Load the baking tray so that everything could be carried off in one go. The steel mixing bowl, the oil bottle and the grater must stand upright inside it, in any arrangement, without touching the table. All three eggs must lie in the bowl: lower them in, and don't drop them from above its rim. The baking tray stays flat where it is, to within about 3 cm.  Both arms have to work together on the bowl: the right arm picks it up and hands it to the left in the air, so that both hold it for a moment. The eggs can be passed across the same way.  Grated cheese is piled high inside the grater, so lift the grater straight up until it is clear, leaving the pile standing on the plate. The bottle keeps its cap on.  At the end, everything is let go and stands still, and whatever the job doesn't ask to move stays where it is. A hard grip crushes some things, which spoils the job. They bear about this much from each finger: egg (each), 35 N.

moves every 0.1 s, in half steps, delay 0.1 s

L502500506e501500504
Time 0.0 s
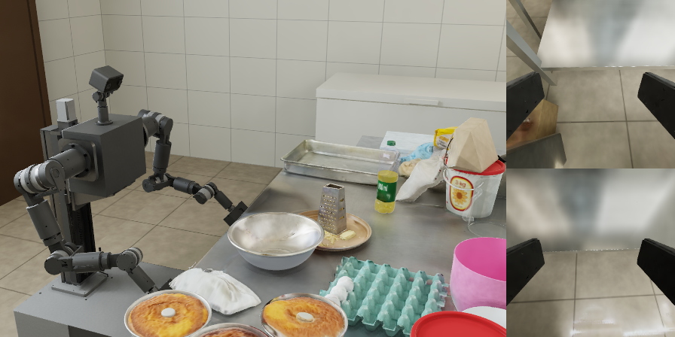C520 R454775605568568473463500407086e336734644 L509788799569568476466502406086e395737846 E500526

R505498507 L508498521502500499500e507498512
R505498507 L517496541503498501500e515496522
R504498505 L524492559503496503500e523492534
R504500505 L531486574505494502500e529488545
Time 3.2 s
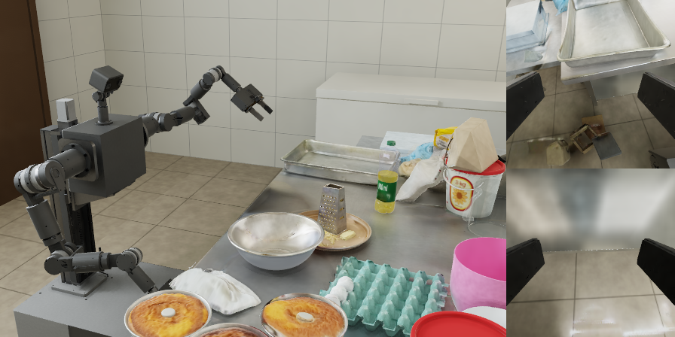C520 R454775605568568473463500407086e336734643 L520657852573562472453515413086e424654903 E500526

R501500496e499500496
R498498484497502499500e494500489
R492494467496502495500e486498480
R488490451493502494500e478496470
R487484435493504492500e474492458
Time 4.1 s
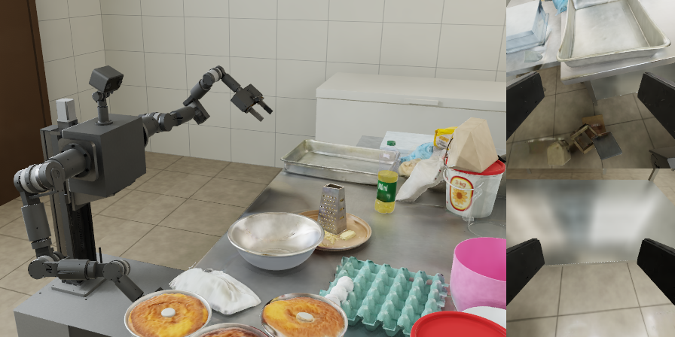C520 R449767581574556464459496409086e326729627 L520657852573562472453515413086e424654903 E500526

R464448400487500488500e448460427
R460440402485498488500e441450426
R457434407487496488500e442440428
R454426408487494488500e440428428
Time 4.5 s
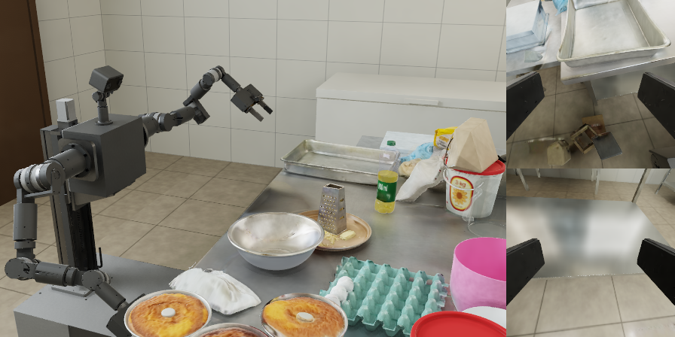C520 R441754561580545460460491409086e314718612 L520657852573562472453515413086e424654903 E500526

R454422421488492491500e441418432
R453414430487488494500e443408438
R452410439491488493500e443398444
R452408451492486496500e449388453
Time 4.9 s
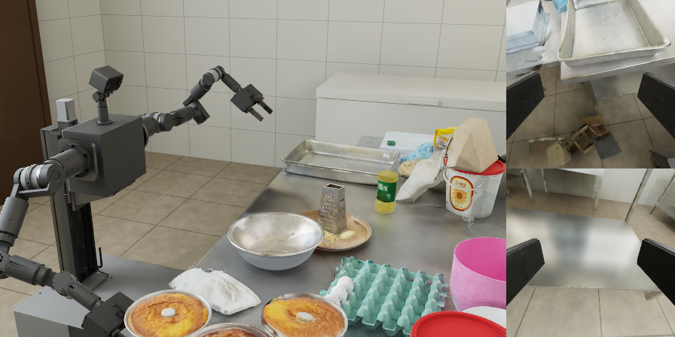C520 R432735546586536464466488407086e302699599 L520657852573562472453515413086e424654903 E500526

R450404463491482499500e453378460
R452402473494484500500e460376472
R454404485496484506500e468368482
R456404495500484506500e476366492
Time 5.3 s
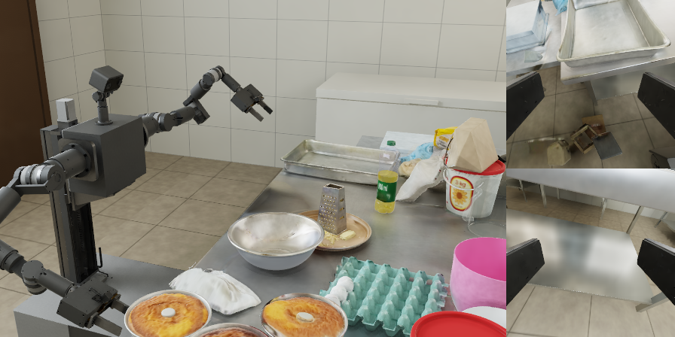C520 R422714541590535474478485403086e294673592 L520657852573562472453515413086e424654903 E500526

R458408507497482510500e484368504
R461412516502484510500e492372514
R461416521502484512500e499378522
R468418529503486514500e508380529
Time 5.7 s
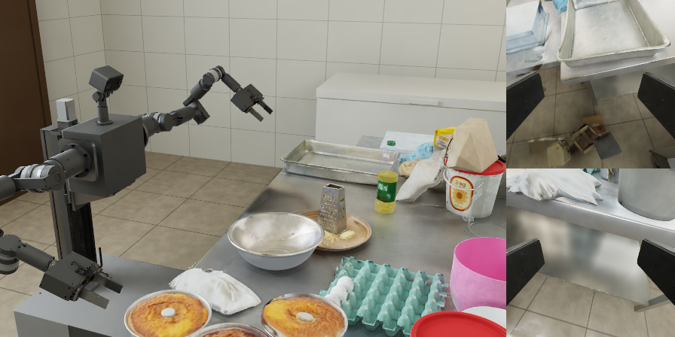C520 R413696545589543487493485401086e291645594 L520657852573562472453515413086e424654903 E500526

R471426536504488516500e514386538
R473428542504488516500e518398543
R475436543504490518500e521408546
R478442544504492516500e526414548
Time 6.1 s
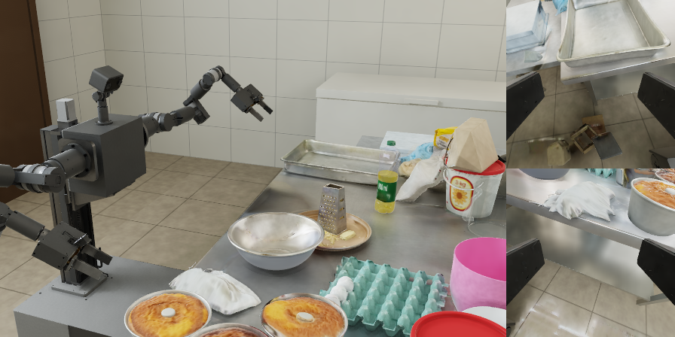C520 R407680554585553497503489401086e295623603 L520657852573562472453515413086e424654903 E500526

R483450547504494516500e527426550
R484452544504494516500e528436547
R487460541503494514500e527448544
R490468538504496511500e525456540
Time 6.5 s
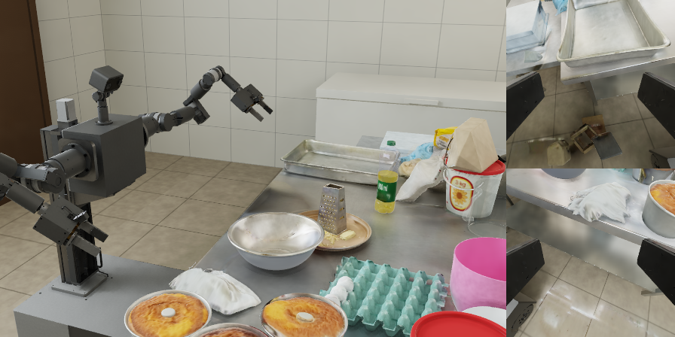C520 R404671564578563502509493401086e300608612 L520657852573562472453515413086e424654903 E500526

R491474533503498509500e521464535
R493480526501498508500e515474529
R496486518500498506500e511482519
R497492510e509490512
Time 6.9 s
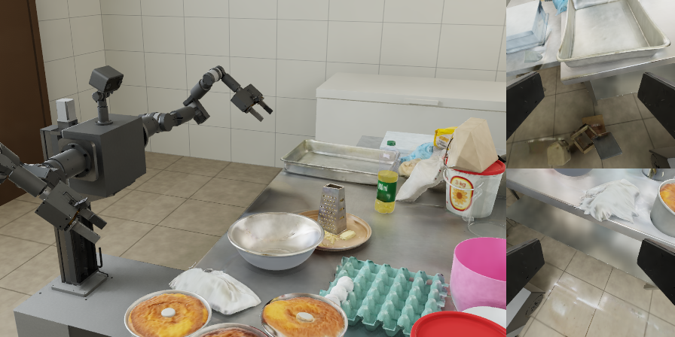C520 R402666569574567504510495401086e304602618 L520657852573562472453515413086e424654903 E500526

R499498503e504496505
hold
hold
hold
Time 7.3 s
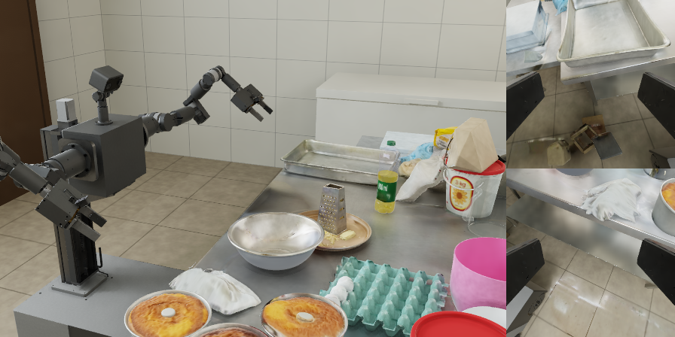C520 R402665569574567504510495401086e305601619 L520657852573562472453515413086e424654903 E500526

hold
B505498501
B509495502
B513493503
B516491504
B517491504
B517491504
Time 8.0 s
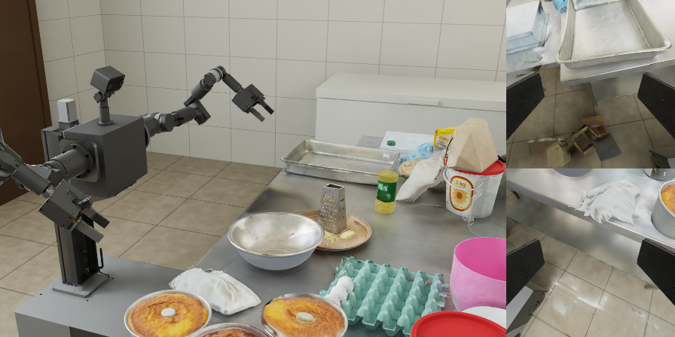C520 R406665567574567505511495401086e308601616 L522657850573562472454515413086e426654901 E500526

B518491504
B517491504
B518491504
B517491504
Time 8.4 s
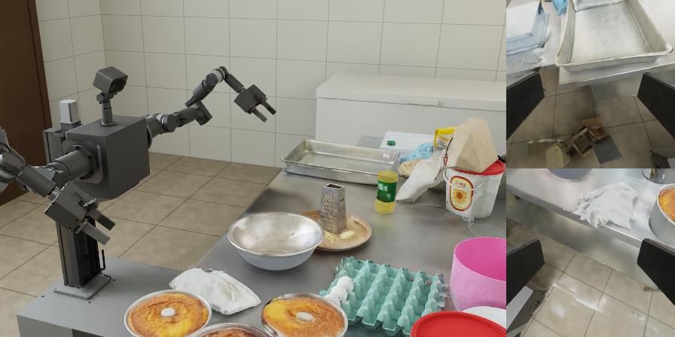C520 R411665564574567505511495401086e313601613 L525657848573562473454515412086e428654898 E500526

B517491504
B517491504
B517491504
B517491504
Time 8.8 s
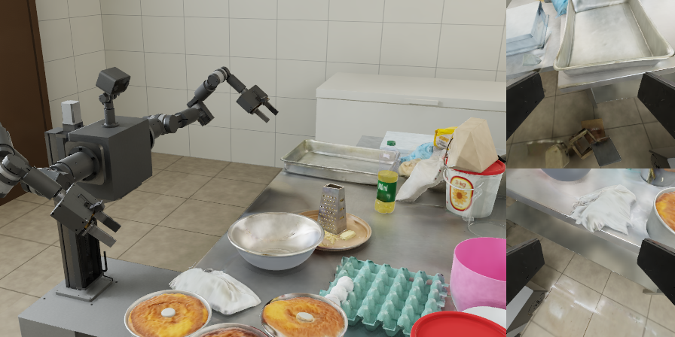C520 R415665561574567506512495401086e317601609 L527657846574562473455515412086e430654895 E500526

B517491504
B517491504
B518490504
B518490504
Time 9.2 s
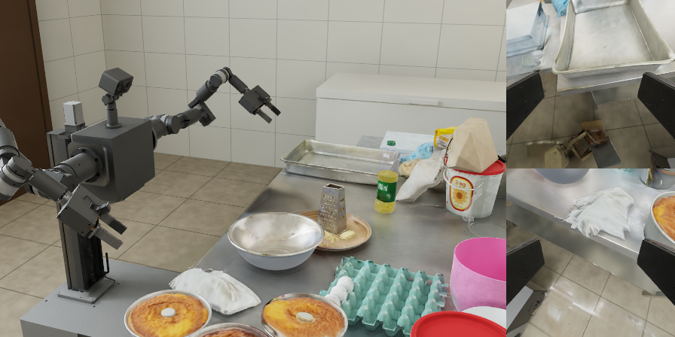C520 R420665558574567506513495401086e321601605 L530657844574562474456515412086e432654892 E500526

B518490504
B517491504
B517491504
B517491504
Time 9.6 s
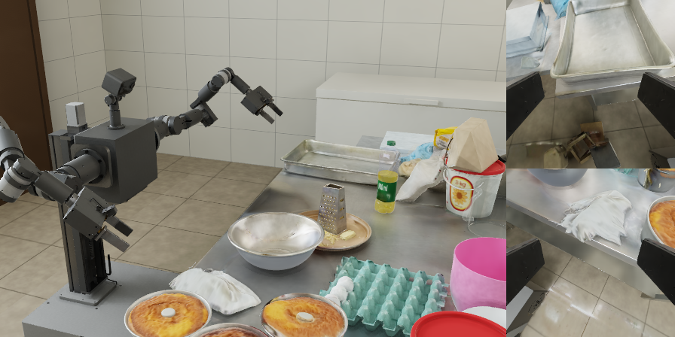C520 R425665555574567507514495401086e326601601 L533657841574562474456515411086e435654889 E500526

B517491504
B517491504
B517491504
B517491504
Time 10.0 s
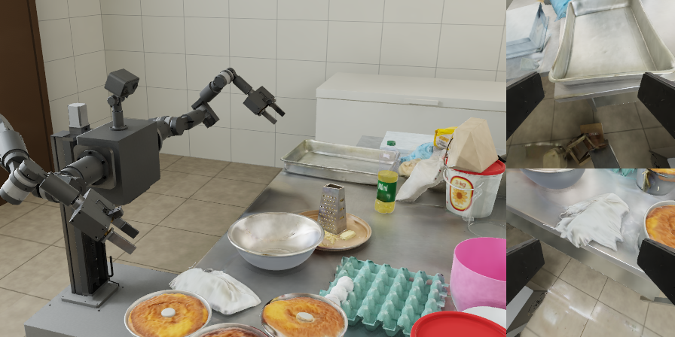C520 R430665552574567507514495401086e330601598 L535657839574562475457515411086e437654887 E500526

B517491504
B517491505
B517491504
B517491504
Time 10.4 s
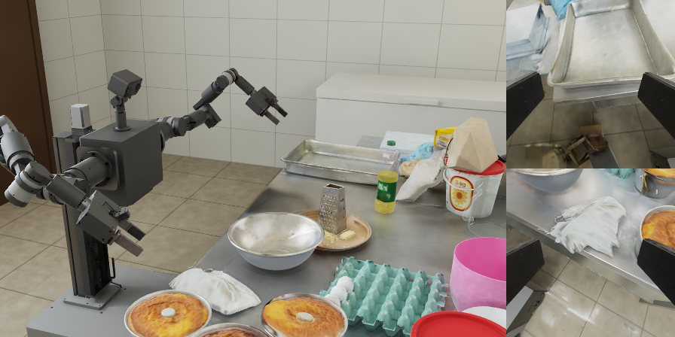C520 R435665549573567508515495401086e335601594 L538657837574562475458515411086e439654884 E500526

B517490504
B518490504
B518490504
B518491504
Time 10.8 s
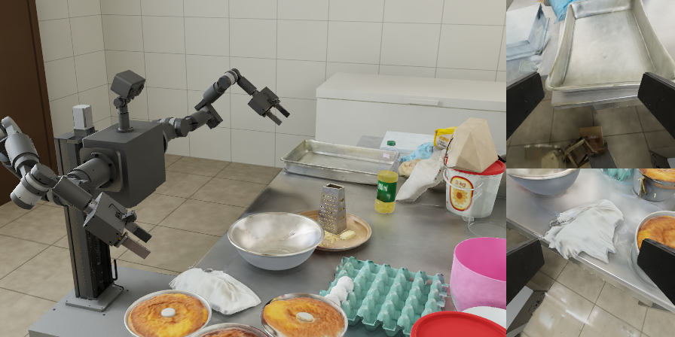C520 R440665546573567509516495401086e340601590 L541657835575562476458515410086e442654881 E500526

B517491504
B517491504
B517491504
B517491504
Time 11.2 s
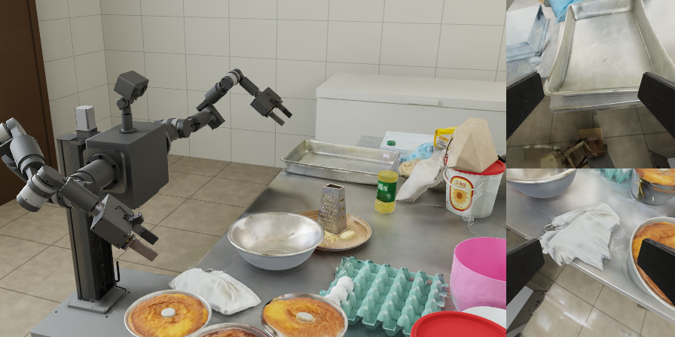C520 R445665543573567509517495402086e344601587 L543657833575562477459515410086e444654878 E500526

B517491504
B517491504
B517491504
B517491505
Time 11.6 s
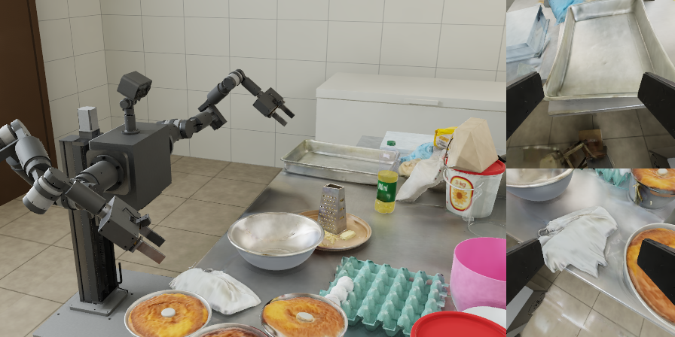C520 R450665541573567510518495402086e349601583 L546657831575562477460515410086e447654875 E500526

B517491504
B517490504
B517490504
B517490504
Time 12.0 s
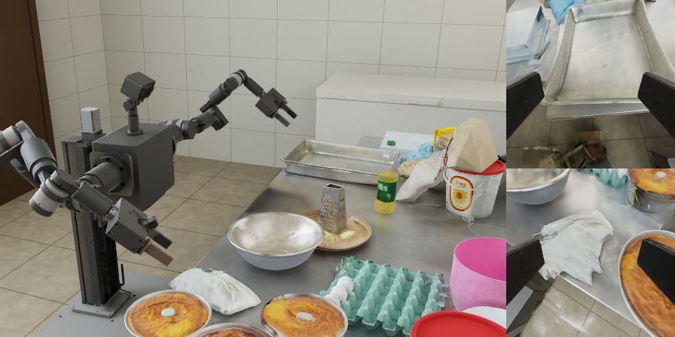C520 R455665538573567510518495402086e354601580 L549657829575562478461515409086e449654873 E500526

B517491504
B517491504
B517491504
B517491504
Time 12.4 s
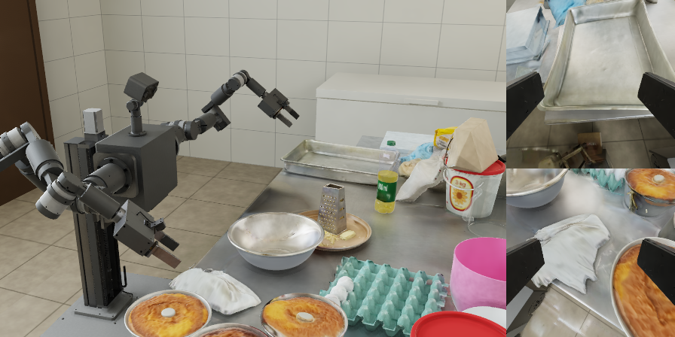C520 R460665535573567511519495402086e358601576 L552657827575562478461515409086e451654870 E500526

B517491504
B518491504
B518491504
B518491504
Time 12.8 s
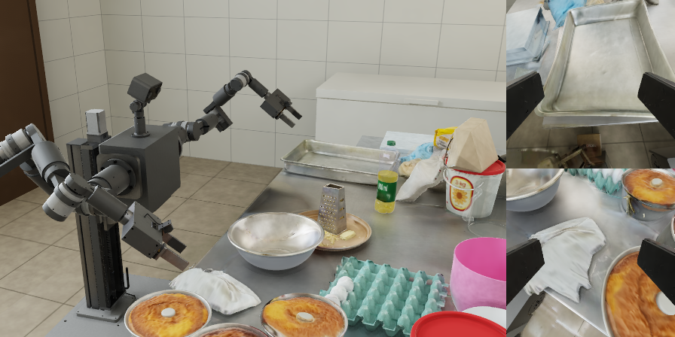C520 R465665533573567511520495402086e363601573 L555657825575562479462515409086e454654867 E500526

B517490504
B517490504
B517490504
B517491504
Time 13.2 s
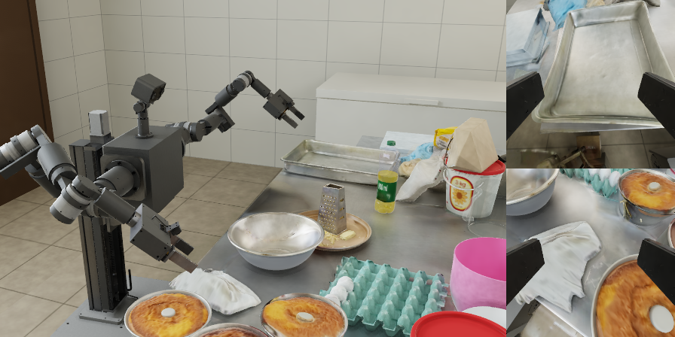C520 R470665530573567512521495402086e368601569 L557657823576562480463515409086e456654864 E500526

B517491504
B517491504
B517491504
B517491505
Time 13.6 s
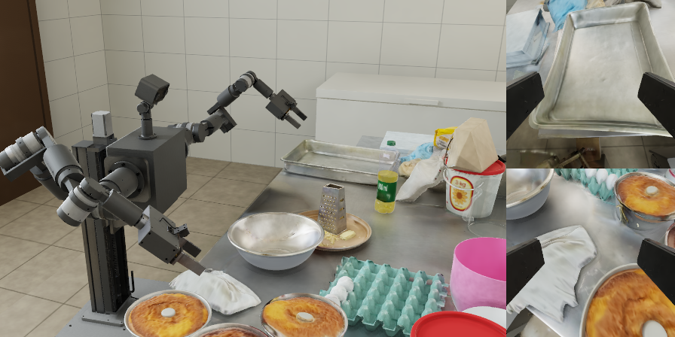C520 R475665527573567513521495402086e373601566 L560657821576562480463515408086e459654862 E500526

B517491504
B517491504
B517491504
B517491504
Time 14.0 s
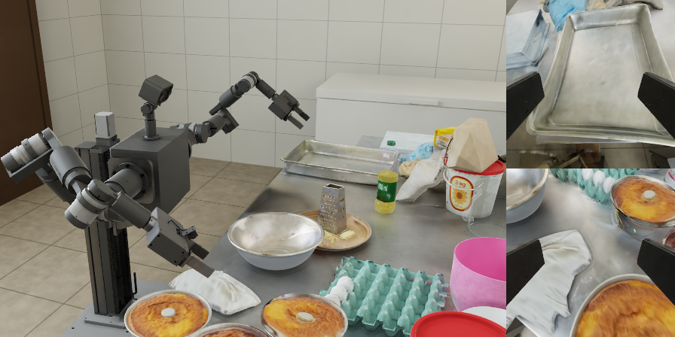C520 R480665525573567513522495403086e377601563 L563657820576562481464515408086e461654859 E500526

B517490504
B517490504
B517490504
B517491504
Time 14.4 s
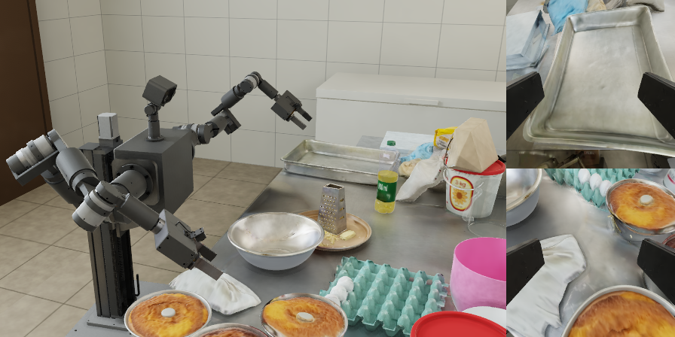C520 R486665522573567514523495403086e383601559 L566657818576562481465515408086e464654856 E500526

B517491504
B517491504
B517491504
B517491504
